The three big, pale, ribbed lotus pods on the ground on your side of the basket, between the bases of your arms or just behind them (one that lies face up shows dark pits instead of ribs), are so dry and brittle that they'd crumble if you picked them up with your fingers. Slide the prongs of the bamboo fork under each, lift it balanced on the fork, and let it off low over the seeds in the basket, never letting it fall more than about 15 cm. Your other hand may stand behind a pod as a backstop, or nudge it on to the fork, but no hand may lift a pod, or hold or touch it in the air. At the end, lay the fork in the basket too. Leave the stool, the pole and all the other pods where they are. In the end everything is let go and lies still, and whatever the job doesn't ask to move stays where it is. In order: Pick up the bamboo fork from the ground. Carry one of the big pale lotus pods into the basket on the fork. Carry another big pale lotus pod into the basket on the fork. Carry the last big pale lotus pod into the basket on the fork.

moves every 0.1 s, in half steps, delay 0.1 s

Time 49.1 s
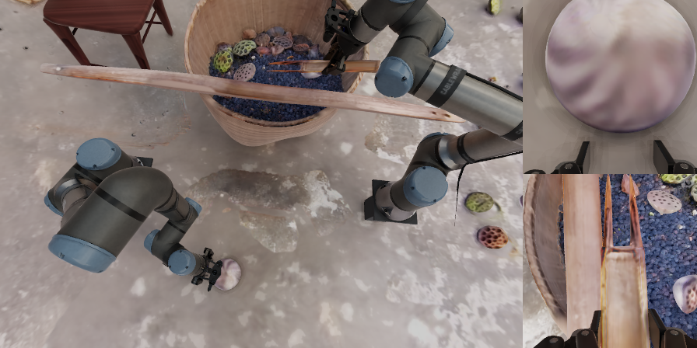C571 R551675398470594515517490598044 L449806253511599496466500406059

R451530270504510506490 L506502500
R453554272502508502490
R462576276
R470590279
R480604283502502500490
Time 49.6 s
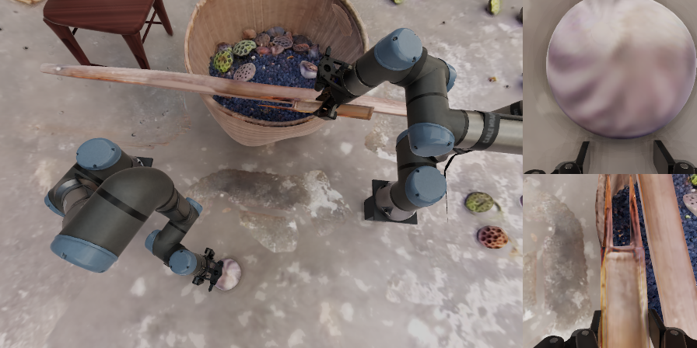C571 R543679363469593518523489597044 L450807253512599496466500406059

R488610284
R496618288
R504622289
R511626291504500500490
R515628291
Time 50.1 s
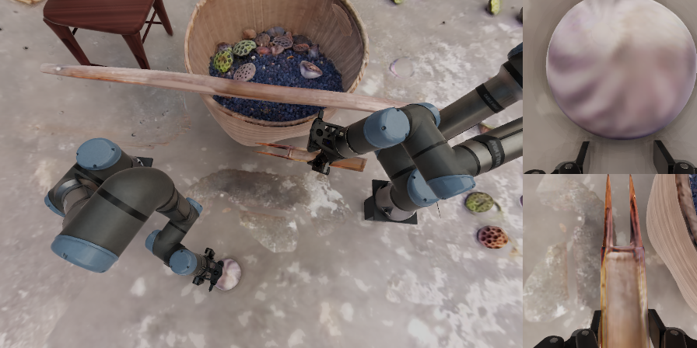C571 R540698327469593519524489596044 L450807253512599496466500406059

R519630291
R521632293
R523634292502502500490
R523636294
R525638294
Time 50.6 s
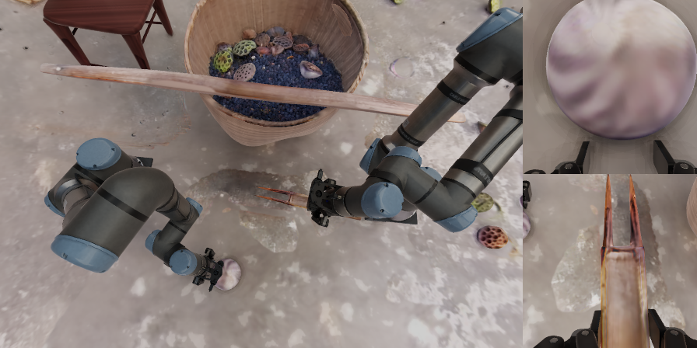C571 R542718295470593520524487596044 L450807253512599496466500406059

R525640296502502502490
R525642298
R523642298502504502490
R521646301
R517648301502504502490
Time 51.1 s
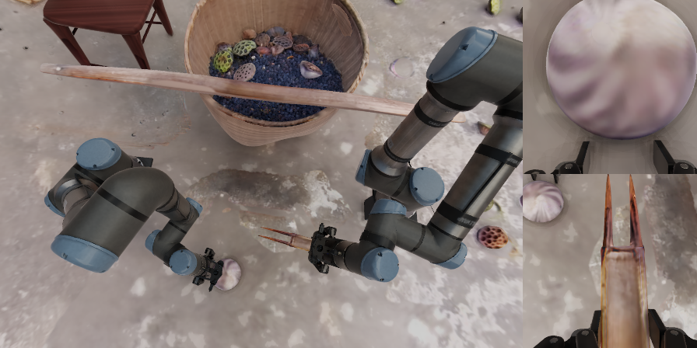C571 R545737267469593521525486596044 L450807253512599496466500406059

R515654303
R511658307502504500490
R508668317502506500490
R505676327502506500490
R500682358
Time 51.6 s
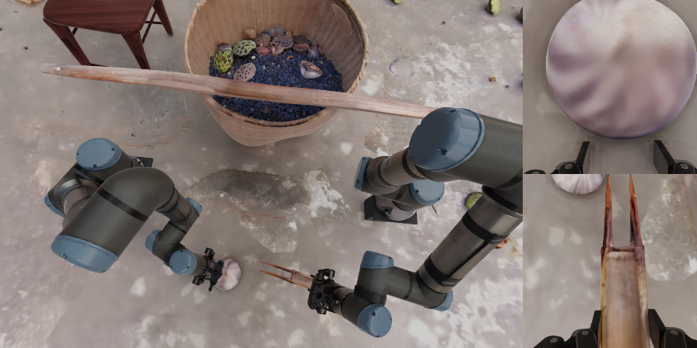C571 R547762235470592523528485595044 L450807253511599496466500406059

R496684384
R486676425
R478664455
R457634486
R438608507
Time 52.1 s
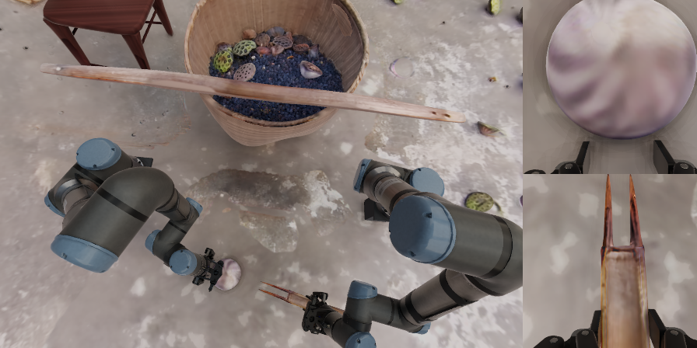C571 R545788221470592524529485595044 L450807253512599496466500406059

R425574520
R417550529
R425530526
R437518523
R457508516
